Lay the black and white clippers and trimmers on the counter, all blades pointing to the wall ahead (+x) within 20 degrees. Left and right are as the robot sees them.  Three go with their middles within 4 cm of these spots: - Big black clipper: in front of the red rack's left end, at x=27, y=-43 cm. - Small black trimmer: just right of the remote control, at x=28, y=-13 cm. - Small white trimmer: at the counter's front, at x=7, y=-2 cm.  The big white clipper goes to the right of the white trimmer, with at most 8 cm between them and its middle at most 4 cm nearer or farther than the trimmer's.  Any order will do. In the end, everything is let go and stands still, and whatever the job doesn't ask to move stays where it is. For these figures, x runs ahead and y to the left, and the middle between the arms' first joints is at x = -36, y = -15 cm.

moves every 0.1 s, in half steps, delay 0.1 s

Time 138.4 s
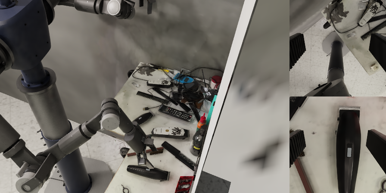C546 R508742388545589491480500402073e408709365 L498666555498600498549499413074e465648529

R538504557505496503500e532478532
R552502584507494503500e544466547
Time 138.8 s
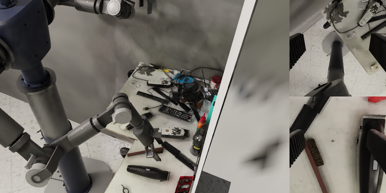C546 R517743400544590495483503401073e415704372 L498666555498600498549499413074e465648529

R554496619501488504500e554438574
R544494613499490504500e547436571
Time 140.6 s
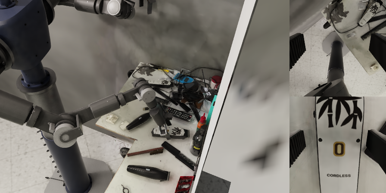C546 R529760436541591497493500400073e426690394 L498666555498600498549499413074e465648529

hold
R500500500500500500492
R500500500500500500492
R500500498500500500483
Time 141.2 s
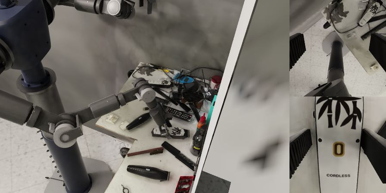C546 R529760436541591497493500400056e426690394 L498666555498600498549499413074e465648529

R500500500500500500483
R500500500500500500483
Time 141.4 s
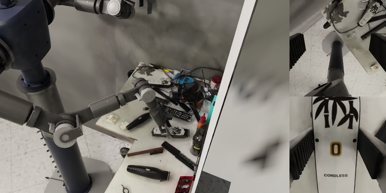C546 R529760436541591497493500400049e426690394 L498666555498600498549499413074e465648529

R500500500500500500492
R500500500500500500492
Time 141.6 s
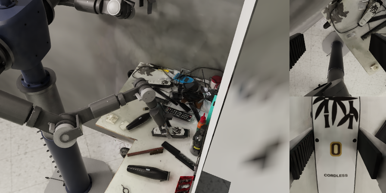C546 R529760436541591497493500400049e426690394 L498666555498600498549499413074e465648529

R500462500500500500492
R500424500
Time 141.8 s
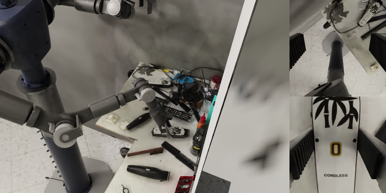C546 R527758436539592496493499400049e426688394 L498666555498600498549499413074e465648529

R487404515
R466404528
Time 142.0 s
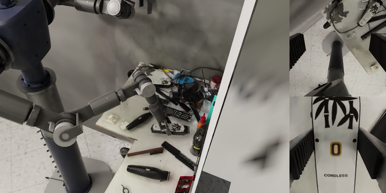C546 R526748437540592496492500400049e427686393 L498666555498600498549499413074e465648529

R450414540
R439424547502496498490
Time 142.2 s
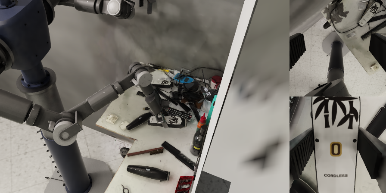C546 R522741440540592496492500400049e428685393 L498666555498600498549499413074e465648529

R466458530e505490493
R495488507e505490493
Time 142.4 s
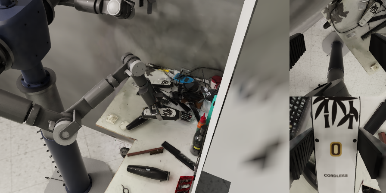C546 R516734444540592498494501400049e428685392 L498666555498600498549499413074e465648529

R503498495
hold
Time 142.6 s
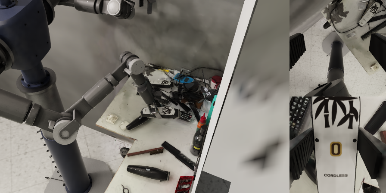C546 R516734445540592498494500400049e428684392 L498666555498600498549499413074e465648529

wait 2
R492502510e499500504
R469512536e496506511
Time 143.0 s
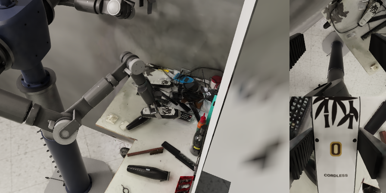C546 R516734445540591498494500400049e428684392 L498666555498600498549499413074e465648529

R438526568e494512518
R409538593e491516525
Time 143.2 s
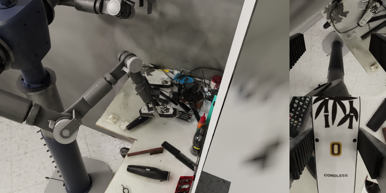C546 R510736451541591497492501400049e428686393 L498666555498600498549499413074e465648529

R388546600e490518527
R373550597e488518527
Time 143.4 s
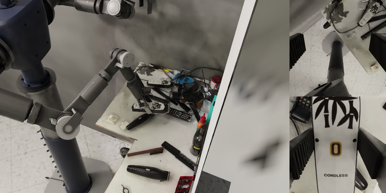C546 R501740459541591497492501400049e427687395 L498666555498600498549499413074e465648529

R368550586e488516527
R378546567e489514525
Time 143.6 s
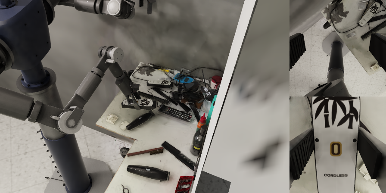C546 R488745469541591498492501400049e425689397 L498666555498600498549499413074e465648529

R402536547498494500490e492512518
R438522526e494506512
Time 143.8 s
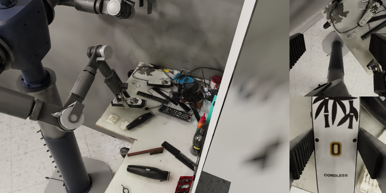C546 R475750475540591498493501400049e424690399 L498666555498600498549499413074e465648529

R476508512e497502505
R495502503
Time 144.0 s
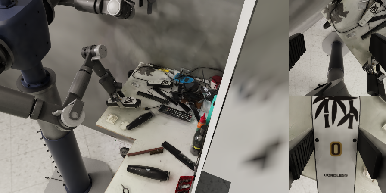C546 R470752477540592498495500400049e424691400 L498666555498600498549499413074e465648529

hold
hold
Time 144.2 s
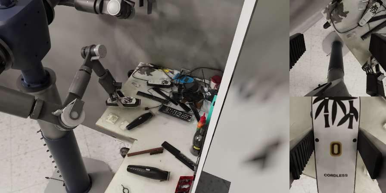C546 R470752477540592498495500400049e424691401 L498666555498600498549499413074e465648529

hold
R500518500e496508499
R500554500e488520494
R498562498e487522495
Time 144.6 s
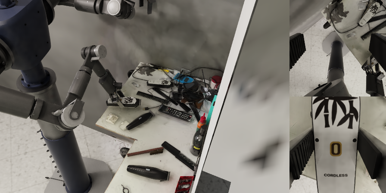C546 R470754478541591499495501400049e423692401 L498666555498600498549499413074e465648529

R497532497e493512497
R498508498
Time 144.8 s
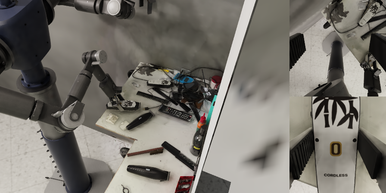C546 R469760478540591498495500400049e422694400 L498666555498600498549499413074e465648529

hold
hold
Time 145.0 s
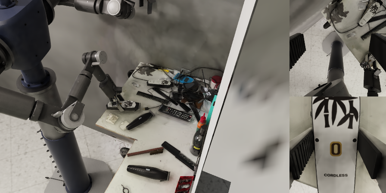C546 R469760478540591498495500400049e422694400 L498666555498600498549499413074e465648529

hold
R500502500500500500514
R500502500500500500514
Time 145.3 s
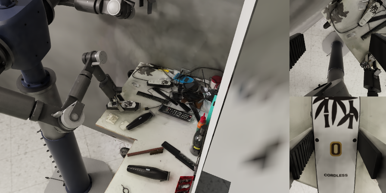C546 R469760478540591498495500400050e422694400 L498666555498600498549499413074e465648529

R500500500500500500512
R500498500
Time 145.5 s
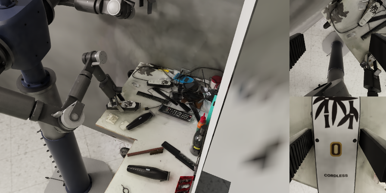C546 R469760478541591498495500400060e422694400 L498666555498600498549499413074e465648529

R500460500
R500426500
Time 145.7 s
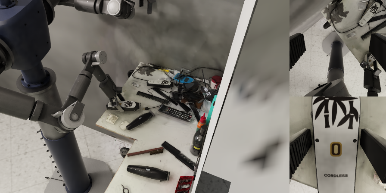C546 R469758478540592498495500400061e423693400 L498666555498600498549499413074e465648529

R524408486502484498500
R540404470502470498500
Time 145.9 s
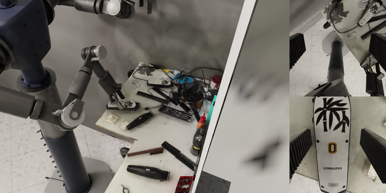C546 R469751478540592500498500400061e425690399 L498666555498600498549499413074e465648529

R533444472500484498500
R514484489
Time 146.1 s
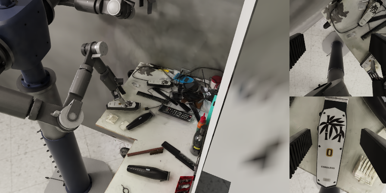C546 R473742475540591504507501400061e427686395 L498666555498600498549499413074e465648529

hold
hold
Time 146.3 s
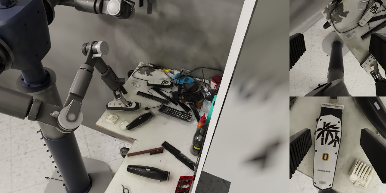C546 R474741474541591504508501400061e428684393 L498666555498600498549499413074e465648529

R503502497498498500500e501498496
R510508491497488503500e504490483
R519516483497476505500e508482461
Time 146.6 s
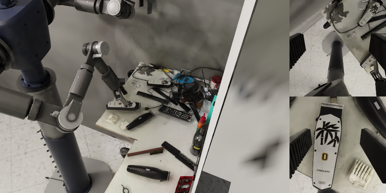C546 R474741475539592505513500401061e428683392 L498666555498600498549499413074e465648529

R528522471495470505500e508476445
R536522459495466503500e508468435
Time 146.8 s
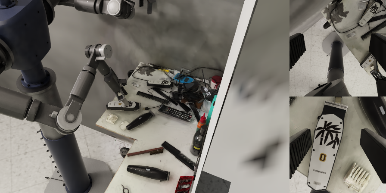C546 R476743473537592508522499402061e429682388 L498666555498600498549499413074e465648529

R543516453498464502500e506462427
R549508446500466502500e503458423
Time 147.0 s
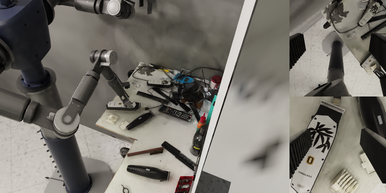C546 R479745470535593512536499407061e430678382 L498666555498600498549499413074e465648529

R555500444502470500500e500456428
R554490449503474497500e497458435
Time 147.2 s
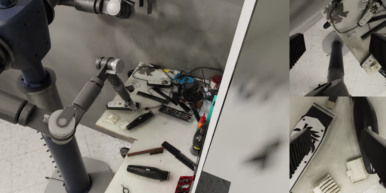C546 R484746466532593518549500413061e430674374 L498666555498600498549499413074e465648529

R550486451503480495500e495464444
R540486460503488495500e494472456
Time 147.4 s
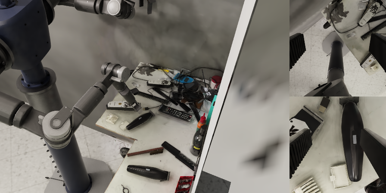C546 R489745461531592523558500418061e430670368 L498666555498600498549499413074e465648529

R527490473503494495500e496482472
R511496487e497492486
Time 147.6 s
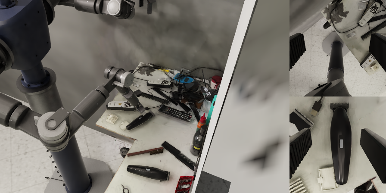C546 R494743458532591526562500421061e429667363 L498666555498600498549499413074e465648529

R503500495
R500500500
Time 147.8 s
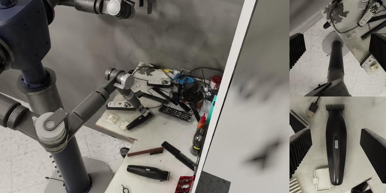C546 R494743457533591526561500421061e429667363 L498666555498600498549499413074e465648529

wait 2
R502536502e497520505
R501606506500496500500e489558513
